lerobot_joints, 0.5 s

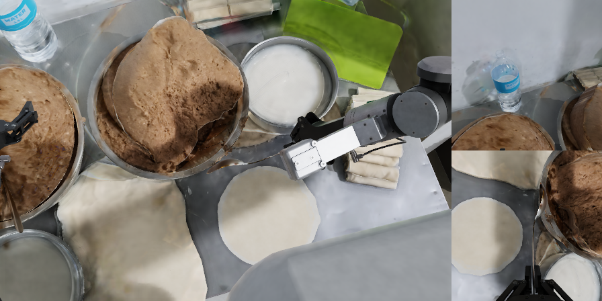R joints 52 67 -87 -121 14 24 31, 312 -93 175, 19 51 -84, 95 13 29, 3. L joints 9 18 -21 -117 2 55 -42, 460 328 266, 78 -20 -59, -25 -97 1, 70. Camera 112 76 951, 28 -8 -96, -27 -96 0
{"right_j1.pos": 52.4, "right_j2.pos": 67.5, "right_j3.pos": -86.9, "right_j4.pos": -121.5, "right_j5.pos": 14.0, "right_j6.pos": 24.3, "right_j7.pos": 31.2, "right_grip.pos": 5, "left_j1.pos": 8.7, "left_j2.pos": 18.3, "left_j3.pos": -21.4, "left_j4.pos": -117.3, "left_j5.pos": 2.1, "left_j6.pos": 54.5, "left_j7.pos": -41.9, "left_grip.pos": 100}

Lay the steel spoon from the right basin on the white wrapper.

{"right_j1.pos": 31.1, "right_j2.pos": 67.2, "right_j3.pos": -99.5, "right_j4.pos": -108.9, "right_j5.pos": -9.3, "right_j6.pos": 0.4, "right_j7.pos": -9.2, "right_grip.pos": 0, "left_j1.pos": 8.7, "left_j2.pos": 18.3, "left_j3.pos": -21.4, "left_j4.pos": -117.3, "left_j5.pos": 2.1, "left_j6.pos": 54.5, "left_j7.pos": -41.9, "left_grip.pos": 100}
